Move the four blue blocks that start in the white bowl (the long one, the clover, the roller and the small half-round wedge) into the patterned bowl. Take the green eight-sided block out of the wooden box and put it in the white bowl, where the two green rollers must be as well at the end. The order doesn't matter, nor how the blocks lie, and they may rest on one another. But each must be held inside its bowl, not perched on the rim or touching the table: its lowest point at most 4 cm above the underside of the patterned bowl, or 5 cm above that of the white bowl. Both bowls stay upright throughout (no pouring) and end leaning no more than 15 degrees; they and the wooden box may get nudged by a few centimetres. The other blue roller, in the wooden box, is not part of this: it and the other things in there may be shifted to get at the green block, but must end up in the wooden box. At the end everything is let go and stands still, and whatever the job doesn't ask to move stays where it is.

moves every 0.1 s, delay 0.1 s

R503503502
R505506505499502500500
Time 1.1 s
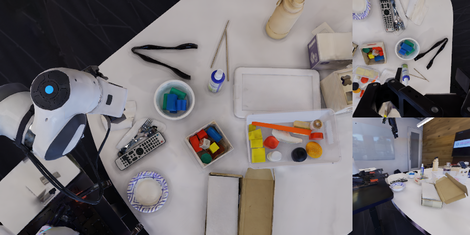C579 R460733312514597521451488586088e394640197

R511514507498504501500
R516520510497506501500
R525531514496509502500
R530538518495512502500
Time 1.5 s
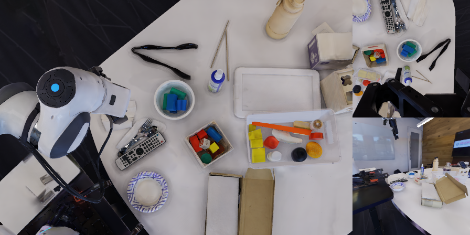C579 R461738312513597518454490588088e397639200

R537549523494515504500
R542557528493517505500
R546564531493519506500
R549569534492520506500
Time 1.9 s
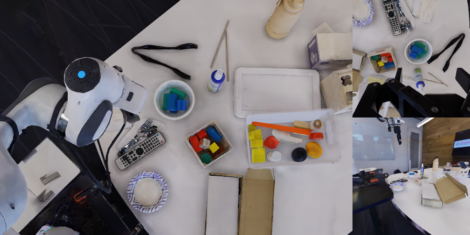C579 R471751315513599510467495594088e410639213

R550572536492520506500
R551573537492521507500
R551574535492521507500
R552573533491521507500
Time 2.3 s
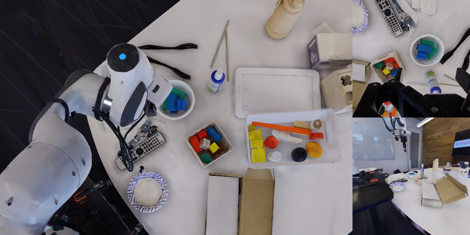C579 R484772322509600500486501599088e432647229

R550574531490521506500
R548574531489520505500
R543573528490518504500
R540571526490516503500
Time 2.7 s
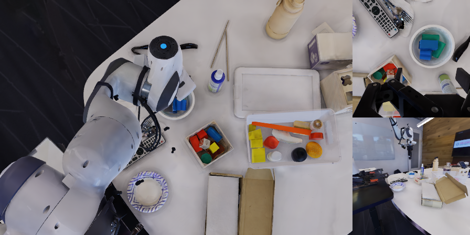C579 R497794328501600491506509599088e450663244

R533567522492513502500
R527563518493510501500
R519555514495506500500
R513549510496504500500
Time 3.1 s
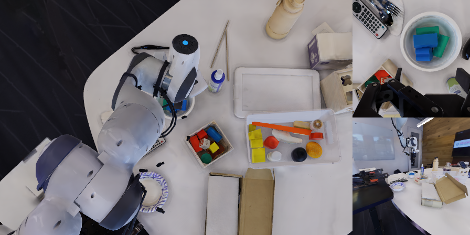C579 R504814333496599485518515597088e459682255

R509539507497502499500
R508531505
R506521503
R505513502
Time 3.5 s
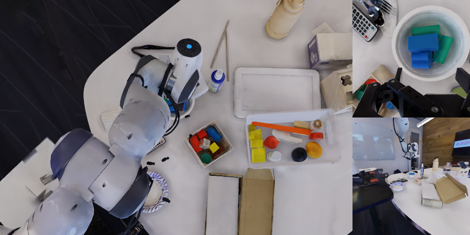C579 R505827333495598483519518597088e461692259

R506506503
R506502503
R507500504
R506500503
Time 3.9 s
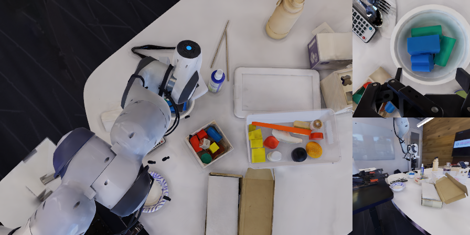C579 R505830333494598482519518596088e461694260

R506500503
R506500503
R505500503
R503501502
R502501501
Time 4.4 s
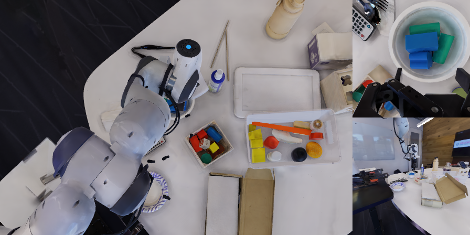C579 R506830334496598482520518596088e461695261

hold
hold
hold
hold
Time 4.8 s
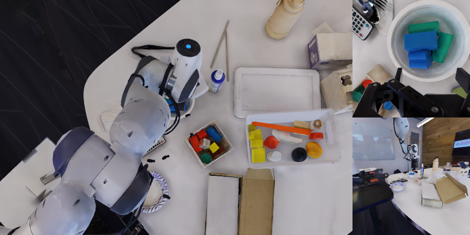C579 R507830334497598482520518596088e461695261

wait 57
R492501501505496500484
R485501502510493499484
R477503499515489498487
R473503494516488497500
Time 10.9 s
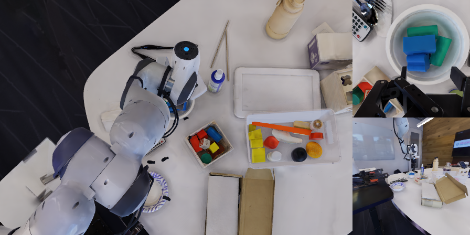C579 R505830335497599487516513598073e461693260

R477508492512491498500
R484512492507495499500
R492510496504497499500
R498512500
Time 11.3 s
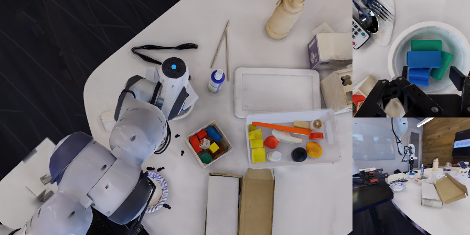C579 R498834333499600498508502600072e462688257

R502513503
R504512503
R506514504
R506517505
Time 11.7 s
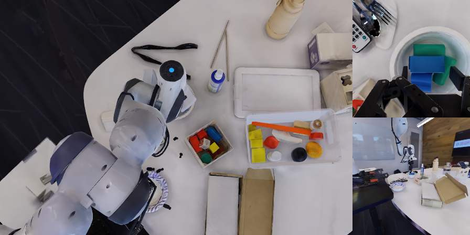C579 R497835332498600498507502600072e462689257

R506518505
R506518506
R505516504
R504513503
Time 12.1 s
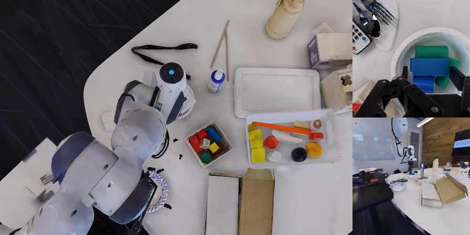C579 R496837331498600498507502600072e462690257

R504511503
R505510504
R505509504
R505508505
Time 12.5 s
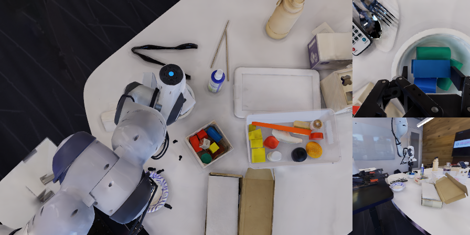C579 R496838331498600498507502600072e463690257

R505508505
R505508505
R504508504
R503506504
R503504504
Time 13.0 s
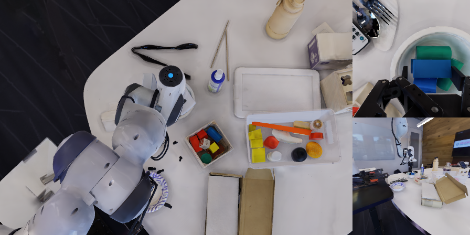C579 R496840331499600500506500600072e463691258

R503501504
R503500503
R502499502
hold
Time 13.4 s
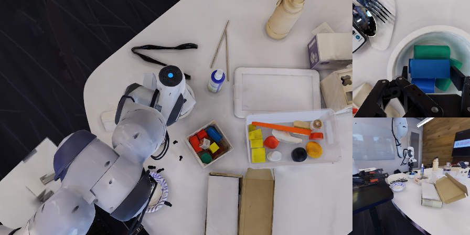C579 R497840332500600500506500600072e462692258

hold
hold
hold
hold
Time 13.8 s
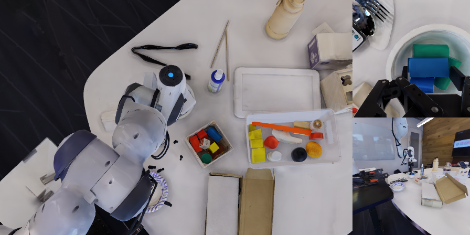C579 R497840333500600500506500600072e462692258

hold
hold
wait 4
R499500499499500500460
R499500499499500500460
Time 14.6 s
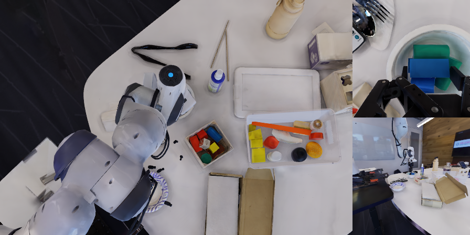C579 R497841332500600500507500600071e462692258

R500499500500500500460
R500499500500500500460
R500499500500500500460
R500499500500500500460
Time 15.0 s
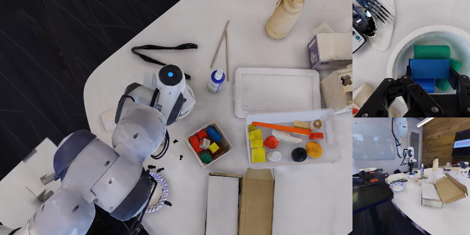C579 R497841332500600500507500600061e462692258

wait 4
R499496498
R498492496
R498480497
R499469498
R498452498
R496439496
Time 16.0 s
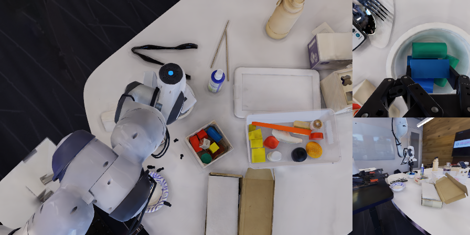C579 R498837333501600500506500600060e462690258

R488436475500501504490
R480437453500501507490
R473453429501500510490
R469467414501499512490
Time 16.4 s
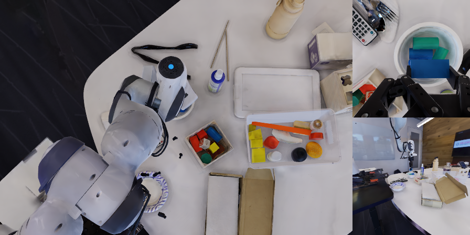C579 R497821330499600499508501600060e460678251

R466481406501498512490
R464490406502498512490
R462494408504498511490
R462495411505499510490
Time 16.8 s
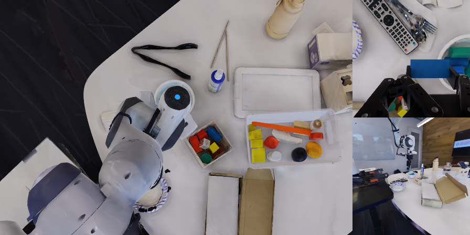C579 R491817304487599497508504600060e460666237

R463494412505499509490
R465494412505499508490
R467497414505499508490
R469501416505499507490
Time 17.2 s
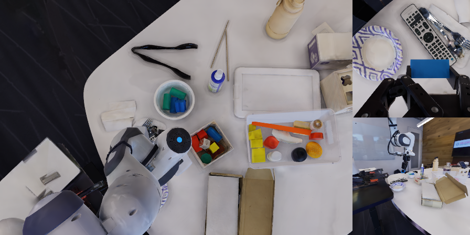C579 R481818278475597498508504600060e461660224

R473513424505499506490
R477524433504499505490
R483538454504499503490
R489550473504499501490
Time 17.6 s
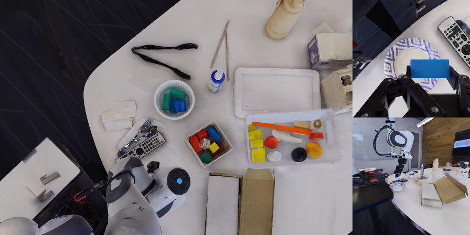C579 R473823254466594499508504600060e462659214

R494555491504499500490
R497556500504499500490
R501549505503498499490
R505543506503498499490
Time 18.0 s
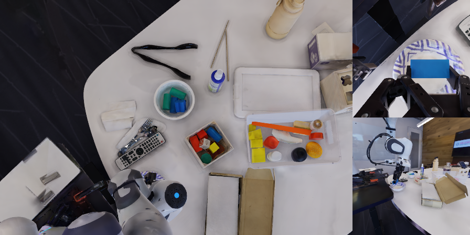C579 R470836248464593500508503600060e471668215

R505532504503498498490
R504523502503498498490
R503514501503498498490
R504508500502498498490
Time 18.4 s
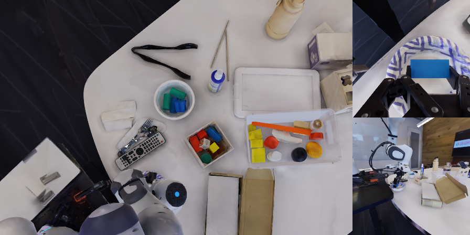C579 R469845248463593500508503600060e477676218

R505505501502499497490
R505503501502499497490
R504503501503499497490
R504503501503499498490
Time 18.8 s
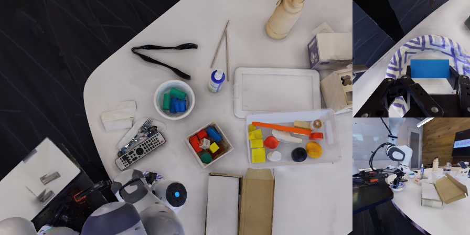C579 R470846248464593500508503600060e477677218

R502502500502499498490
hold
hold
hold
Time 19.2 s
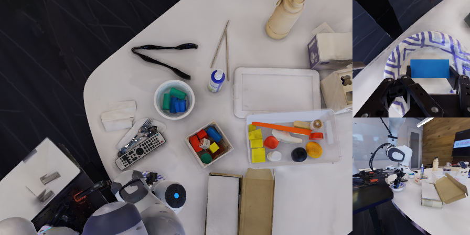C579 R471847249466594502507501600060e478678218

hold
hold
hold
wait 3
R500499500500500500514
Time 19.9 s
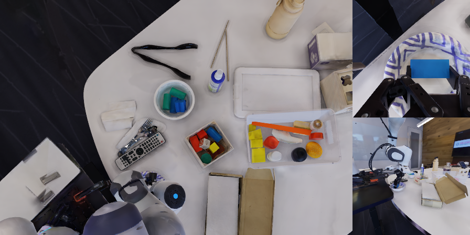C579 R470847249466594502507500600060e478678218

R500499500500500500508
R500499500500500500508
hold
hold
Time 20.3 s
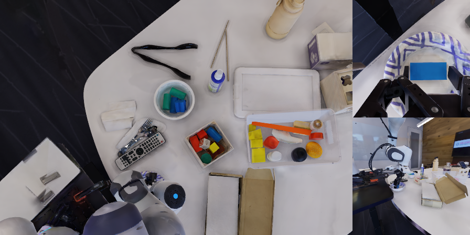C579 R470847249466594502507500600068e478678218

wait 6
R498495499
R496491497
R497481498
R498471498
R499456500
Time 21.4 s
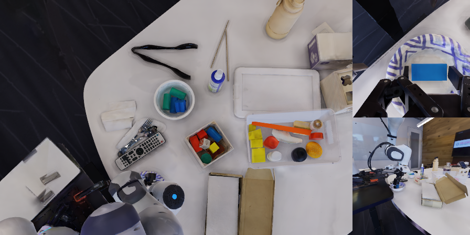C579 R470845248466594502507500600068e476675218

R498443499
R502435508499494499500
R507431517498487497500
R514442532497478494500
